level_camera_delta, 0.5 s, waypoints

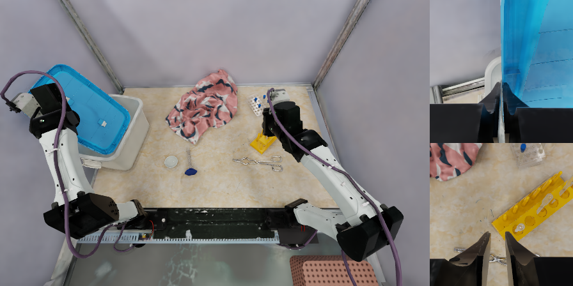R 181 630 431, -12 55 83, 99 2 14, 16. L -564 553 361, -83 51 24, 28 0 96, 2. Camera 859, -3 87 48, 100 3 0

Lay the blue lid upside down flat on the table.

R488485498499498501499 L517414515505529502498
